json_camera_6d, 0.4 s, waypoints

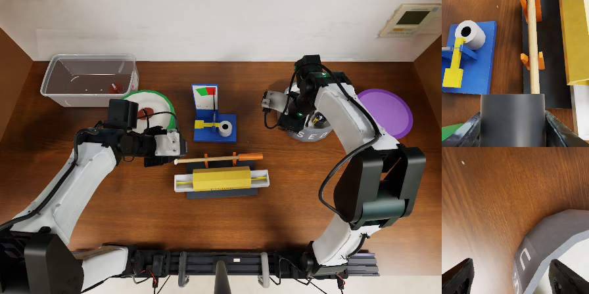R 201 -85 748, -13 20 97, 33 -91 23, 58. L -127 6 685, 60 8 80, 6 99 -14, 43. Camera 785, 0 -39 -92
{"right": {"position": [0.201, -0.085, 0.748], "rotation": [-0.934, -0.354, -0.047, 0.335, -0.913, 0.233], "gripper": 0.058}, "left": {"position": [-0.127, 0.006, 0.685], "rotation": [0.796, -0.133, -0.590, 0.062, 0.988, -0.140], "gripper": 0.043}}

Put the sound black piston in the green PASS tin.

{"right": {"position": [0.304, -0.189, 0.800], "rotation": [-0.658, -0.712, -0.245, 0.687, -0.701, 0.193], "gripper": 0.059}, "left": {"position": [-0.193, -0.118, 0.706], "rotation": [0.809, -0.147, -0.569, 0.006, 0.970, -0.242], "gripper": 0.032}}
